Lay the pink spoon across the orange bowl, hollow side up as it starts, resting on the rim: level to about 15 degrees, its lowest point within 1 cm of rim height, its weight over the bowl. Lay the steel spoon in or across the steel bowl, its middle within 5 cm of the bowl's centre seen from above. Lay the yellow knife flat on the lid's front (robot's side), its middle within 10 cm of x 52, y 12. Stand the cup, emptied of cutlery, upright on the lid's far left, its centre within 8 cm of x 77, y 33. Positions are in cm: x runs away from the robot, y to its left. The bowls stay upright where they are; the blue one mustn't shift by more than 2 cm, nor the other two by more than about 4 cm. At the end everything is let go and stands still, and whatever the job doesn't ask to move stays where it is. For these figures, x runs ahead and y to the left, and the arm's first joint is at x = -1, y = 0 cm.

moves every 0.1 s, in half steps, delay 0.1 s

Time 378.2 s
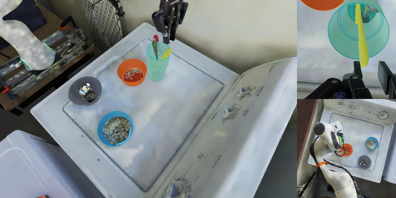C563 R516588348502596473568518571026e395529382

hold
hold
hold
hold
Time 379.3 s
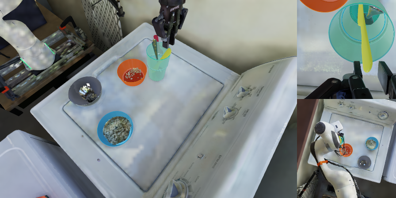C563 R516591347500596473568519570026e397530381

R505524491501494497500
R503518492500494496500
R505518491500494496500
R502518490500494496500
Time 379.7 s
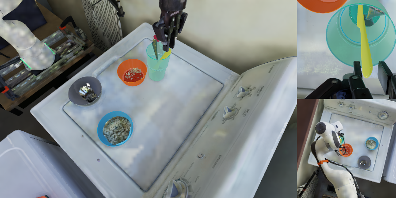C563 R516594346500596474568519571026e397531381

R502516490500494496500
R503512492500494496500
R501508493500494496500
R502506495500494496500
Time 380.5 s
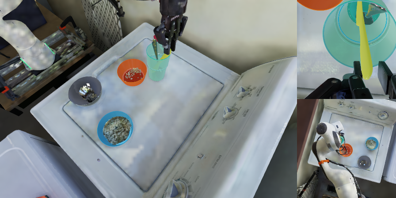C563 R517597345502596474567519572026e397530380

R494494501
R494494505
R496496506
R498498505
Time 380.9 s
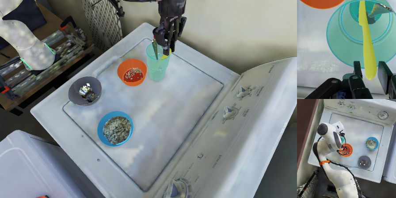C563 R516596345502596473566518573026e396530380

hold
hold
hold
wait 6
R503502501503502501474
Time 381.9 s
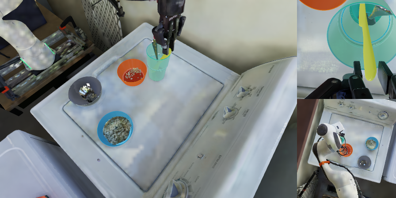C563 R516596345502596473566518573026e395529380

R503502501503502501474
R503502501503502501477
R503502501503502501486
R503502501503502501493
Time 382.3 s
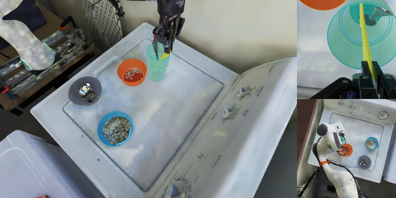C563 R516596345502596473566518573008e395529380

R503500501503500501494
R501500502503500501494
R499502503503500501494
hold
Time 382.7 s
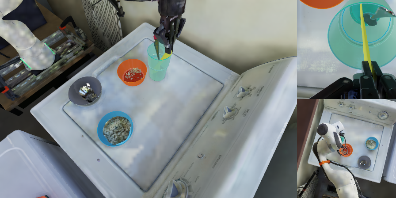C563 R517596345503596474566518573007e396529380

R497500504
R497500504
hold
R499490503498500501494
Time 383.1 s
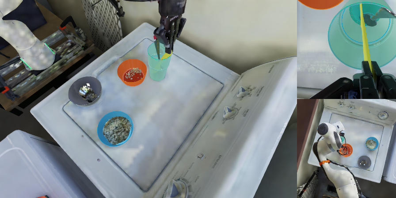C563 R517596345503597474567517572007e396530380

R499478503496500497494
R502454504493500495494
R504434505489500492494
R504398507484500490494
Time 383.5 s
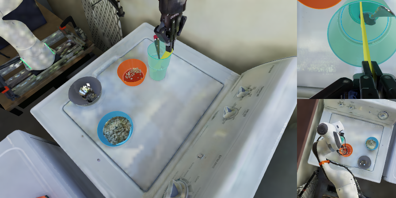C563 R517594346504597475567517573007e396529380

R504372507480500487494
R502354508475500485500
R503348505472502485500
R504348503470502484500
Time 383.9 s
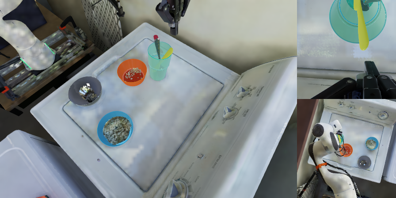C563 R519578348510595470567515573000e394527383

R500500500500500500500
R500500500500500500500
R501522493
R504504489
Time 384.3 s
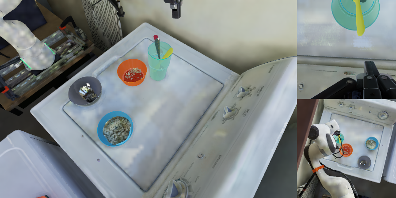C563 R519570350513594468567516572000e393525385

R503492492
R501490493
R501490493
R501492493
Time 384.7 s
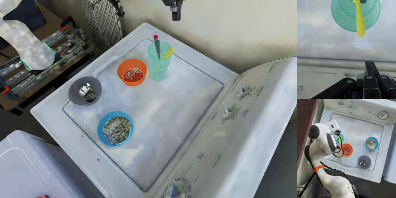C563 R519570350512594468567516572000e393526385

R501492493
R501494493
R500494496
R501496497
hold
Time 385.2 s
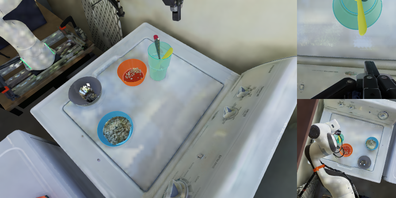C563 R519570349513594468568516572000e393526385

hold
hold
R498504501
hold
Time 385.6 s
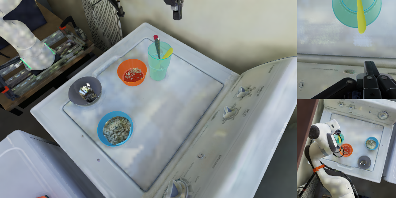C563 R520569349514593467567516572000e393525385

hold
hold
hold
hold
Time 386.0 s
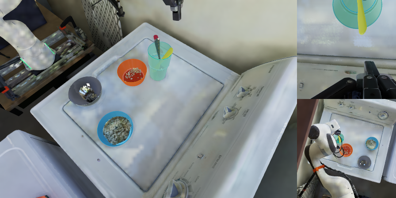C563 R519570349513593467567516572000e393525385

R497528499497508504526
R495560498495516507526
R495566498493518508523
R500578496493518508514
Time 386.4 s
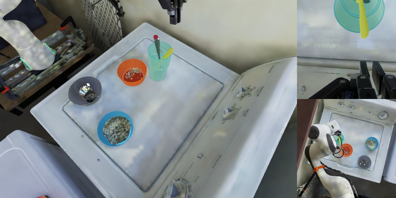C563 R518573349511593466569518570016e393525385

R504576494494518505506
R505574491494516505500
R507552492496512502500
R509544491496510500500
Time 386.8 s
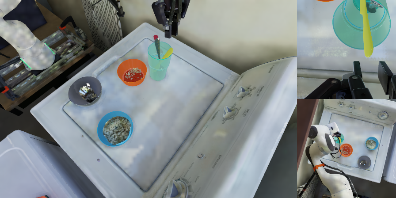C563 R517584348504593463572523565027e395527385

R510536488497508499500
R510534488497506499500
R511532490497506499500
R512530492
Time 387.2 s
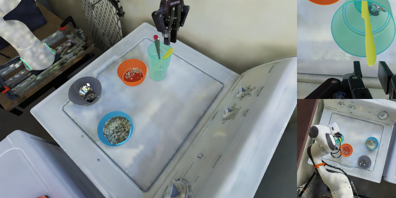C563 R517589347502592462574524563027e396528385

R512526492
R513524494
R510524493
R510524493
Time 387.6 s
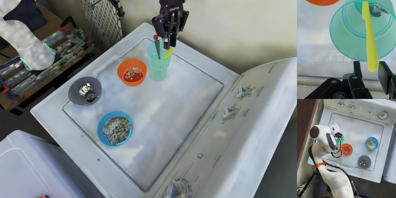C563 R517592346502592462574525563027e396528384

R511518495
R512514497
R512508497
R510506497
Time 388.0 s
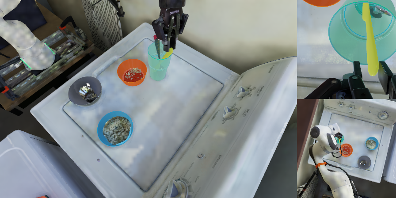C563 R517594345502592461574525563027e396528384

R510506497
R511506499
R509506500
R508502503
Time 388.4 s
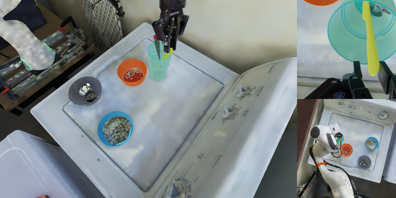C563 R517595345502592461575525561027e396529384

R508498503
R505496502
R503496501
hold
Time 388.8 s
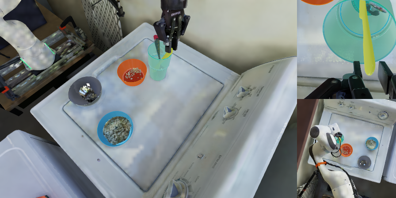C563 R518595345503592461575524561027e397529384

hold
R495500498
R495500498
R496500500
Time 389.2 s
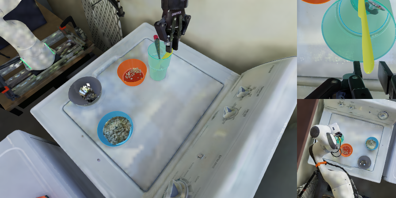C563 R519595345503592461575524561027e397530384

R494500501
R494500501
R496500500
hold
hold
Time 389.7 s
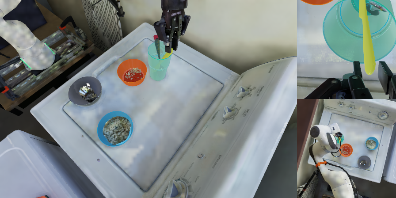C563 R518595345502592461575524561027e397530384

hold
R500504500
R500508500
R500508500500500500493
R500508500500500500493
R500506500500500500495
R500504500
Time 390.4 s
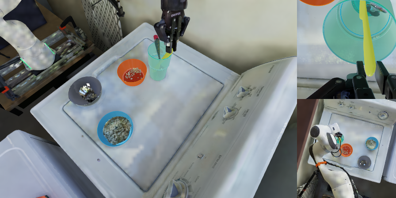C563 R518595345502592461575524561019e397530384

hold
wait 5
R500502500499500498481
R500500500499500498481
R500500500499500498484
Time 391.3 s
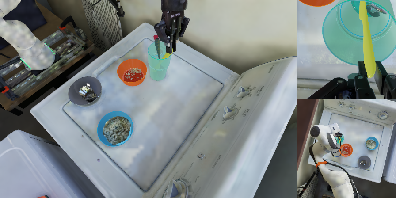C563 R518596345502592461575524561012e397530384

R502498499499500498493
R503500501499500498494
R503500501499500498494
R501500502499500498494
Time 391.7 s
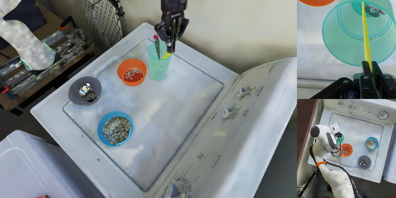C563 R518596345502592461575524561007e397530384

R500500500
hold
hold
hold
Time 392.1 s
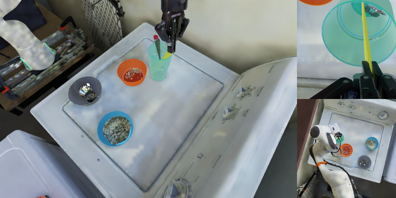C563 R519596345502592461575524561007e397530384

R498488501
R499476503497500499494
R498458505496500495494
R499442507493500495494
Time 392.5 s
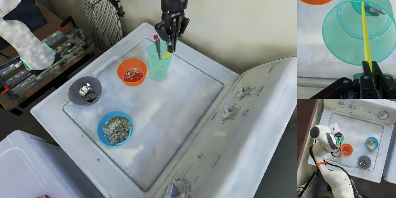C563 R519595345503592460575524561007e397529384

R500420513489500492494
R500402518487500491494
R497392521486500489494
R497386521486502489494
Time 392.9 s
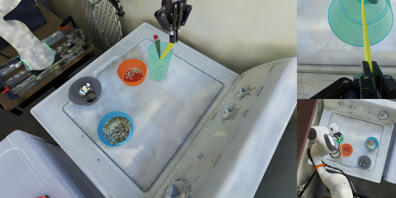C563 R519584346508590456576523560007e394526386

R494386519485502492494
R493386517485502492494
R493388517485504492494
R494386516486504494494
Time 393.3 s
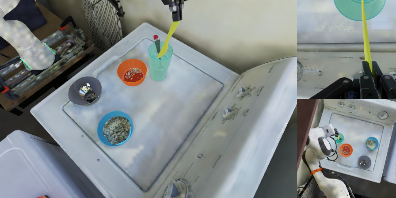C563 R520568349515585450578521559007e390523389

R495420512489504496494
R496452506
R496482500
R496494495500504504494
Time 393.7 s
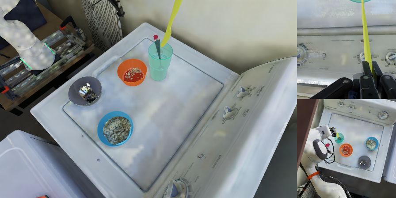C563 R520556351519581445579521558007e388521392

R496498497500504504494
R497498499500504504494
hold
R503496501
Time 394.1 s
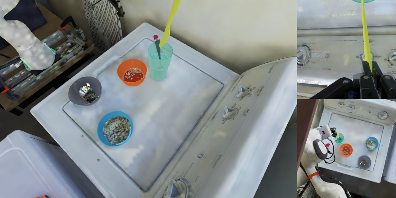C563 R519556351518581445579522557007e388521392

R506498499
R506500499
R504502498
hold
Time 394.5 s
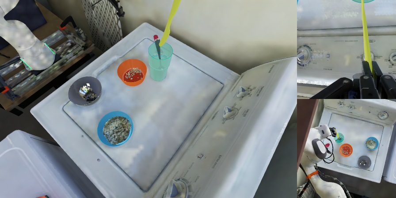C563 R519556351517582445580522556007e390522392

hold
hold
hold
R497498499497490508494
R496500500494482514494
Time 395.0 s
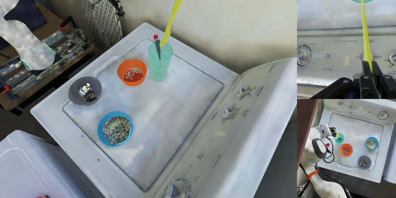C563 R519556351516582445579522556007e390522392

R496500500488472521494
R495502503486466527494
R495504503484462530494
R493508504483460533494
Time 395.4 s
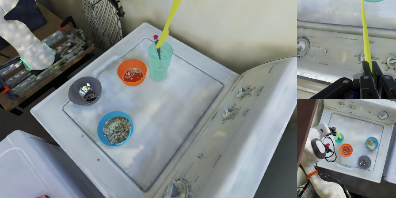C563 R519555350516580442569533564007e390522392

R486514503481458534494
R478522504481456534494
R462536505481456534494
R447544506481456534494
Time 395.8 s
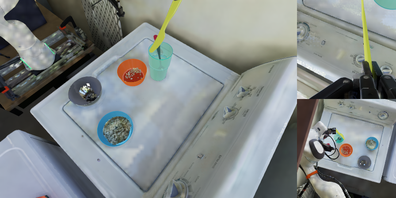C563 R518557350514577438548549572007e390522393

R434554506482454531494
R419560504482454531494
R411566504480452532494
R404570504480452532494
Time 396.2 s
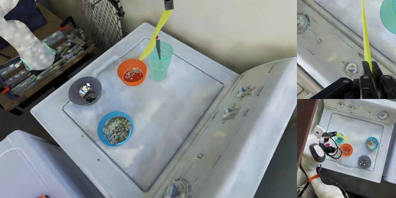C563 R513564351514574435524562575007e383518394

R401574506479452530494
R399574507481454529494
R399574507481454529494
R399574507482454531494
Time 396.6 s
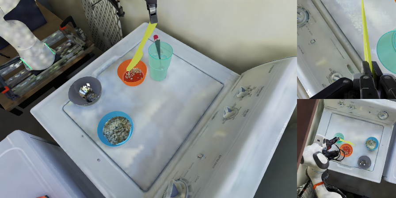C563 R503575351516570431497570571007e373512397

R402572508482452531494
R402572508482452531494
R402572505482454531494
R402570505483454528494
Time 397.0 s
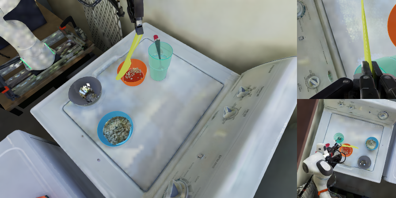C563 R492585352519567428470574560007e364509400

R402570505483454528494
R402570505484454530494
R403570507484454530494
R403570507484454530494
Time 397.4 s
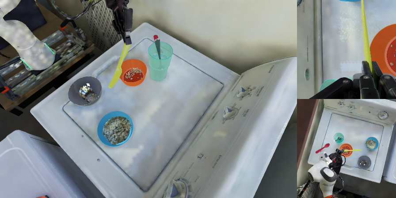C563 R481595352524563426446572544007e356508403

R408570507485454529494
R411570505485456529494
R422570500486456531494
R431570496486456531494
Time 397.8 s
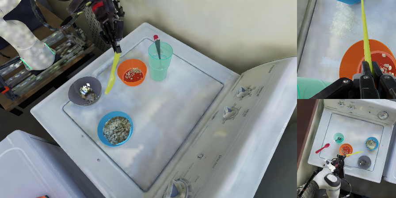C563 R471606352530560426427565524007e350507405

R444572494488458530494
R454570492489462528494
R464558495494470521494
R474556502498480514494
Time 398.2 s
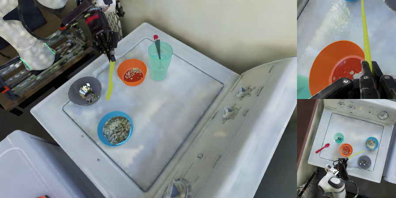C563 R465615350535558427416554503007e350507405

R480552505503486510494
R484550508504490507494
R486548507504492505494
R486542507505494502494
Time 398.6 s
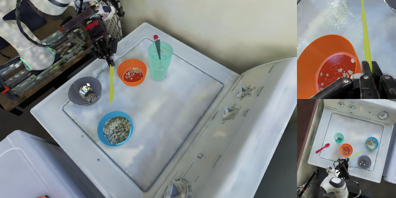C563 R464620349536558427412548494007e352507403

R484540508507496501494
R484536508507496501494
R484536508507496501494
R484534508506498499494
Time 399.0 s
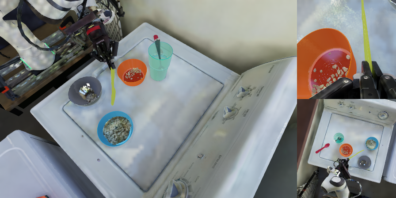C563 R464624349537558427412546491007e355507402

R484528508508498498494
R484522508508500498494
R484516508508500498494
R484514508508500498494
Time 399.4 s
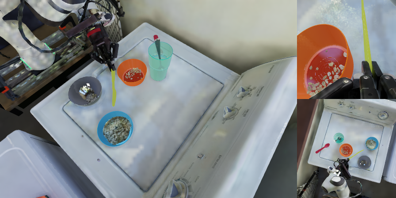C563 R464626348538558428411545490007e356508401

R484514508508500498494
R484514508508500498494
R486512509507500496494
R488506508
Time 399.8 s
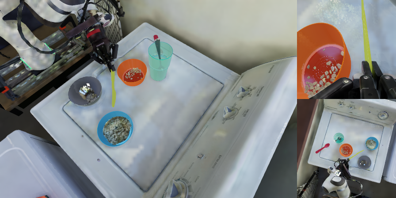C563 R463627348538559429411546491007e356508401

R493500508
R495496504
R497494504
R498494501
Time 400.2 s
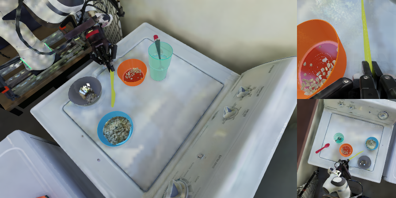C563 R462628349538560430412547492007e356508401

R500496500
hold
hold
hold
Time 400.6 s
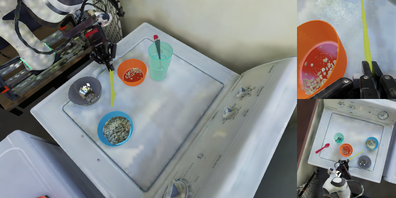C563 R462628350539560430412547492007e355507401

hold
R502500499500500500518
R502500499500500500518
R502500499500500500517
R502500499500500500508
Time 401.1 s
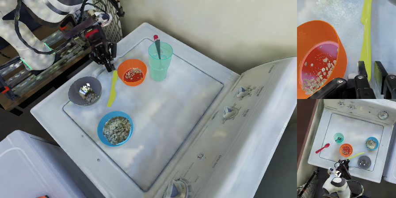C563 R462628350539560430412547492021e355507401

hold
hold
hold
hold
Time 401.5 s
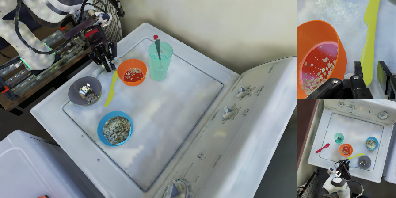C563 R462627350539560430412547492025e354507402

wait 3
R497480508502502499500
R493460517502504499500
R489452523509514496500
R487450529517524494500
R495452531522530491500
R506456530526534490500
